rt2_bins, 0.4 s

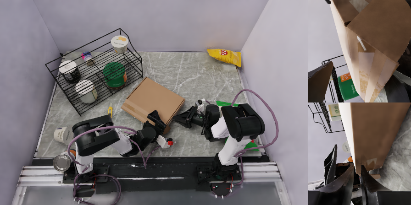R 264 -122 62, 51 81 -28, -15 -23 -96, 15. L 261 -12 58, 76 -53 -36, -29 23 -93, 85. Camera -181 21 963, 51 -3 -86, -2 -100 2

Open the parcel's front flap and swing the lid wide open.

0 129 129 122 127 126 129 210 128 127 128 128 128 128 1
